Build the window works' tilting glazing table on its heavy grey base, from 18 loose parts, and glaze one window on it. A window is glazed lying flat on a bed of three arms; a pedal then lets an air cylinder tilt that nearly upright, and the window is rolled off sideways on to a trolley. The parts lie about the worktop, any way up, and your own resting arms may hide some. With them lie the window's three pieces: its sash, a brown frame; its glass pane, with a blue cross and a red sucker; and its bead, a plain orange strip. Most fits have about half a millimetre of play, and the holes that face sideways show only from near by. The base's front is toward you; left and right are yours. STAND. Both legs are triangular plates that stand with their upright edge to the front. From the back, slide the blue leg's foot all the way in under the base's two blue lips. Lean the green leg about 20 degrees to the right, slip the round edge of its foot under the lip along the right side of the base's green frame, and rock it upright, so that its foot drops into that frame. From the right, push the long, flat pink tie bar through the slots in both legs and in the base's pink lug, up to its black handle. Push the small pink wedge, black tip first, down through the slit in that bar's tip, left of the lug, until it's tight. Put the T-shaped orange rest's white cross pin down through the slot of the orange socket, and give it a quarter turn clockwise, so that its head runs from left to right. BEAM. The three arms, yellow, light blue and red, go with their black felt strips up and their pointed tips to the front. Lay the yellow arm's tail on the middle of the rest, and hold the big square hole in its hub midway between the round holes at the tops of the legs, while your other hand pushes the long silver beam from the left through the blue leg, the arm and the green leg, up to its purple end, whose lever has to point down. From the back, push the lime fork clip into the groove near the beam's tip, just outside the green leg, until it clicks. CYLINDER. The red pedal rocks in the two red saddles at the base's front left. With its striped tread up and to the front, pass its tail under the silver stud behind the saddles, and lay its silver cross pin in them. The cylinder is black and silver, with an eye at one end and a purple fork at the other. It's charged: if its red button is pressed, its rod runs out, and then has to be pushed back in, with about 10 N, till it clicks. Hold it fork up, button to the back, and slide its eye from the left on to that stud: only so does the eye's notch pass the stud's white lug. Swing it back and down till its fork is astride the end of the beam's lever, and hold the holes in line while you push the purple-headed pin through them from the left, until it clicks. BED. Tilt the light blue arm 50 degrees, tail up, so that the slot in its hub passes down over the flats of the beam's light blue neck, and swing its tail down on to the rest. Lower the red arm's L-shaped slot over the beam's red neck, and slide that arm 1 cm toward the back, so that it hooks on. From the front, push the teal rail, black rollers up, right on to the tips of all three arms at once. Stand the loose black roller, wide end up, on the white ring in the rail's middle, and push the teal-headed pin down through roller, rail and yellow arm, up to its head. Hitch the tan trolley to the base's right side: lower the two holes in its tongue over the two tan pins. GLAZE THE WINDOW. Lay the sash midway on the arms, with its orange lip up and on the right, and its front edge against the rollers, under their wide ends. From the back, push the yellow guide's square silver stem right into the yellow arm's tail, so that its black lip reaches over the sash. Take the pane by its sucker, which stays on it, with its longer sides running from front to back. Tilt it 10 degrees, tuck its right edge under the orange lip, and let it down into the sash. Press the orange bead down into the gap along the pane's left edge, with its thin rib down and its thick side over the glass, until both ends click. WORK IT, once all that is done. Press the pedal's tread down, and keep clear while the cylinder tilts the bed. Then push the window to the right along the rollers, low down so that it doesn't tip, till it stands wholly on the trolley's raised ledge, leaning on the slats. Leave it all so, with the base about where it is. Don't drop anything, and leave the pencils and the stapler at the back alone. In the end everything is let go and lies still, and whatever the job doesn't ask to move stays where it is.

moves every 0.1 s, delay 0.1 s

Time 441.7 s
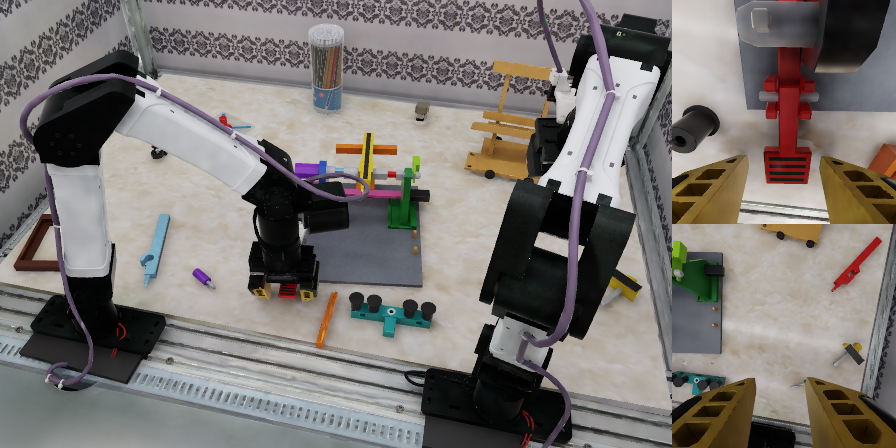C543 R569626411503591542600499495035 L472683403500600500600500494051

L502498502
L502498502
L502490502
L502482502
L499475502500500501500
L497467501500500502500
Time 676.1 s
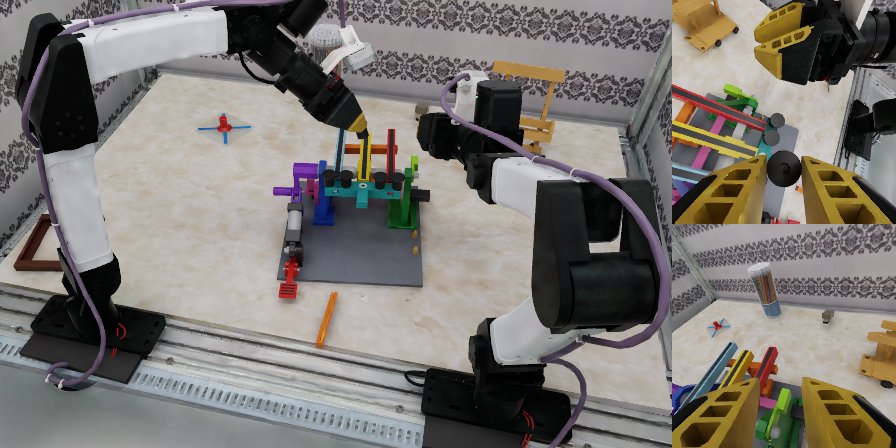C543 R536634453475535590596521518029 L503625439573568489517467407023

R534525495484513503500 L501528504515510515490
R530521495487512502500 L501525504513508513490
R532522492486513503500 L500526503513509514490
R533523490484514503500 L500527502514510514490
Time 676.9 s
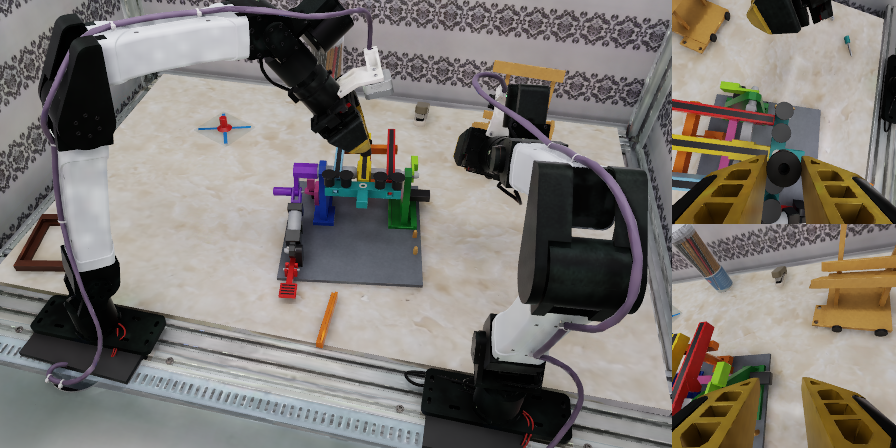C543 R553646449491558581596527491029 L504632437561579494503491400023

R528520484485513504500 L499520502507506511490
R529522480484514505500 L499520503507506511490
R524518483487512504500 L499519503506505510490
R524520478485513504500 L499518502505504510490
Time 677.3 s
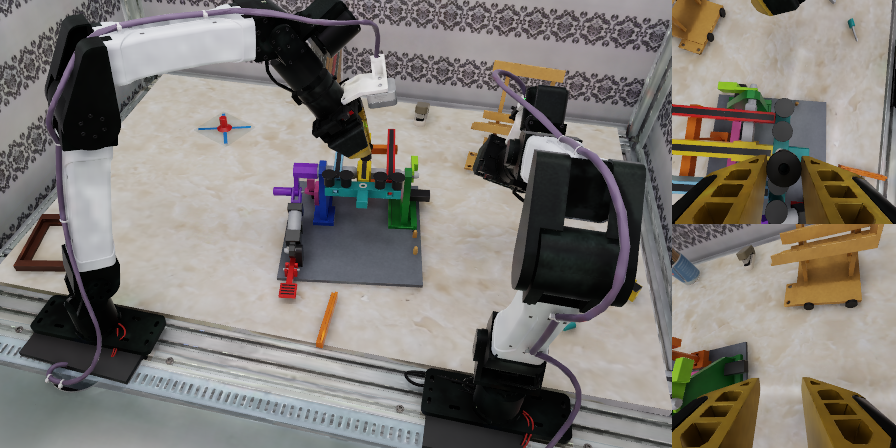C543 R561651446497567574593528478029 L505634437558581495497496400023

R525522474483514505500 L499518502505504509490
R522517479487512504500 L499516503504503509490
R523518475485513505500 L499519503502502508490
R522520470483514506500 L499522504502501508490
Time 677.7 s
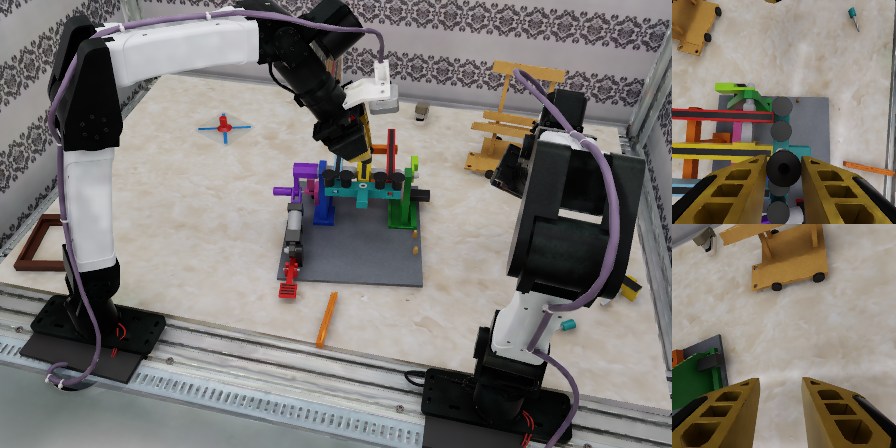C543 R568656440502577564589528463029 L505635436556583497494500400023

R526521464481517507500 L499525504501501507490
R524523460479518508500 L499528504501501507490
R520522456478518509500 L499528504501501507490
R518521455478517510500 L500524504501500506490
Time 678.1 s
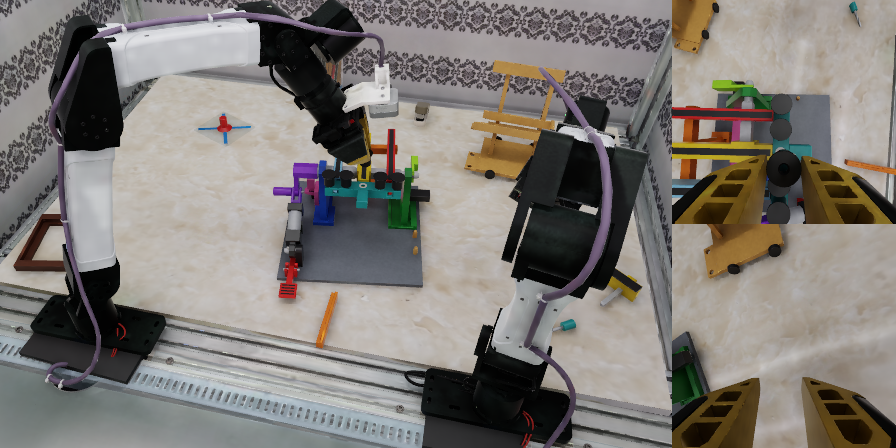C543 R576662431505587549579527445029 L504637436554584496493500400023

R515520452478517510500 L501520505501500506490
R512519451478517511500 L501519505501500506490
R508517450478517512500 L501518505501500506490
R506515449478517512500 L501518505501500506490
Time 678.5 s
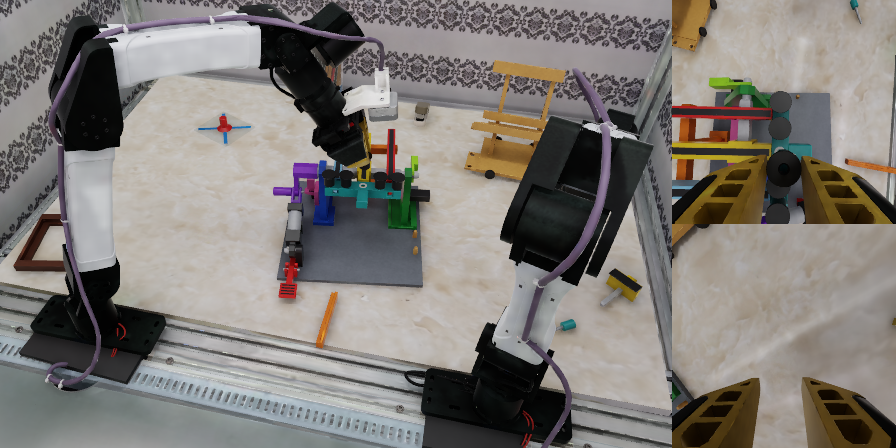C543 R582666419503594533566523429029 L504638436554584496493500400023

R503512449478517513500 L501515504501500505490
R500511448478517514500 L500508502501500503490
R497509449478517514500
R495508450478516515500 L500498500
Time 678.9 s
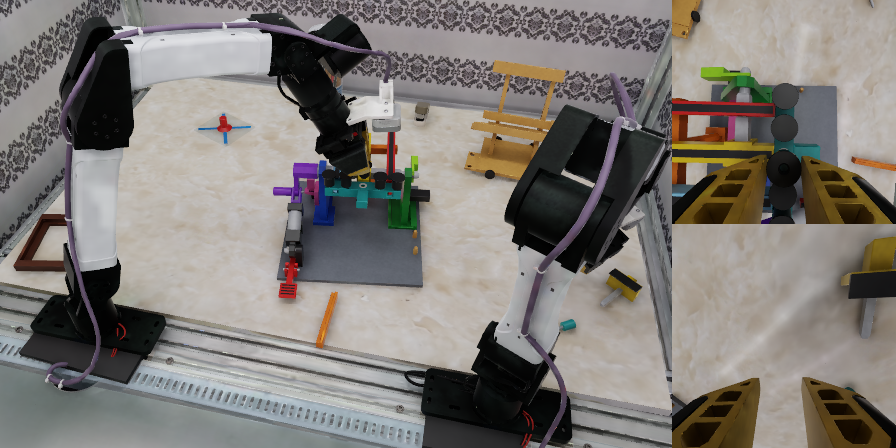C543 R586669408497598518551517416029 L504642437550587497493501400023

R492505462483511511500 L500497500
R491505465484510511500 L500497500
R491504466485510511500 L500497499
R492503470487509509500 L500498499
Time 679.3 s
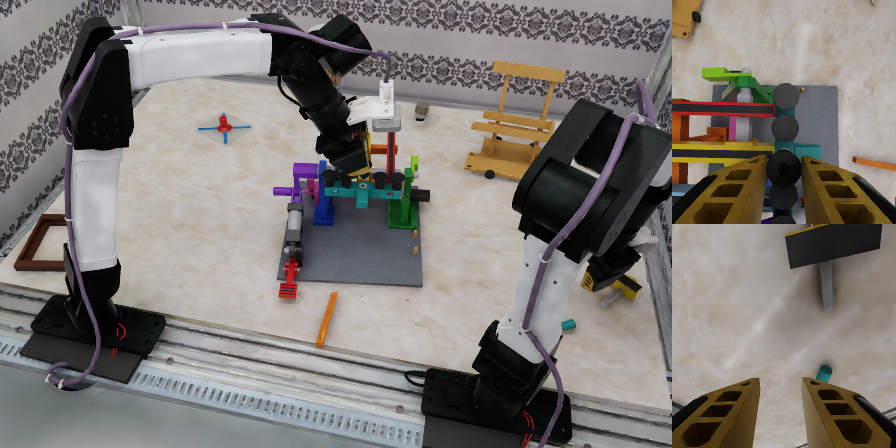C543 R587671402490599509542512410029 L504642437550587497493501400023

R491503471487508509500
R489502473488507509500
R490502475489506508500
R490502476489506508500
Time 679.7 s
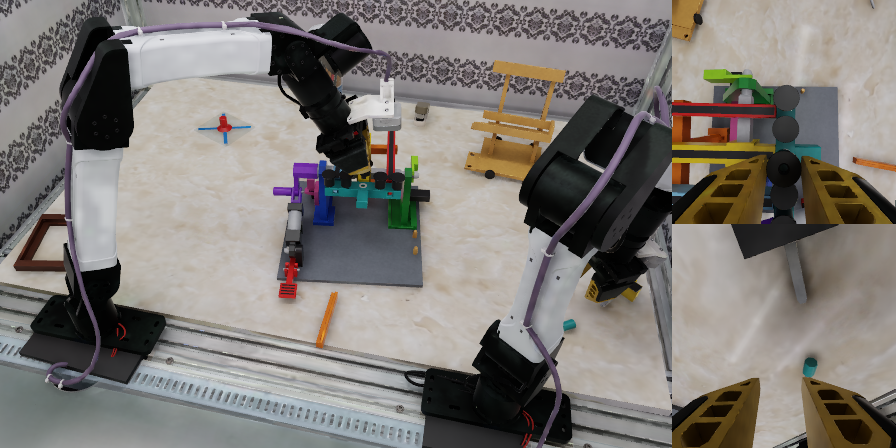C543 R588672397485599504534509406029 L505642437550586498493501400023

R490502477489506508500
R490502479489505508500
R489503479489505508500
R489503480490505508500
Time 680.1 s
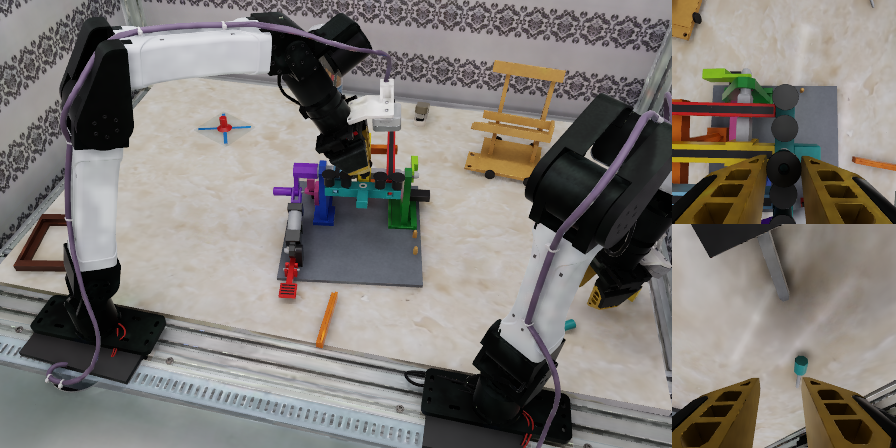C543 R588673395482598501530507405029 L504642437550587497493501400023

R490504480490505508500
R490506481490504507500
R489504483491503506500
R489501485492502505500
